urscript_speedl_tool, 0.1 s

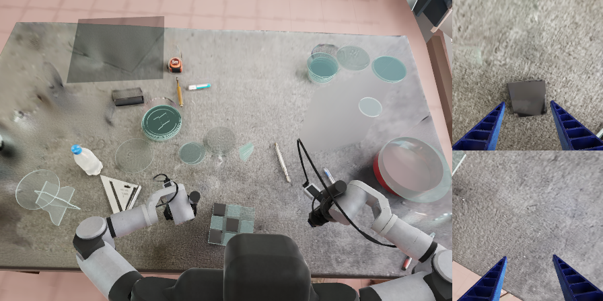R 355 1118 275, -11 98 14, 81 0 59, 62. L -158 1235 323, -12 97 22, 88 0 47, 63. Camera 1263, 2 90 43, 100 -2 0

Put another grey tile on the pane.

speedl(in_tool([0.000, 0.000, 0.000, 0.00, 0.00, 0.00]), a=5) # right
rq_move(100) # right
speedl(in_tool([-0.018, 0.011, 0.038, 0.08, 0.00, -0.34]), a=5) # left
rq_move(99) # left
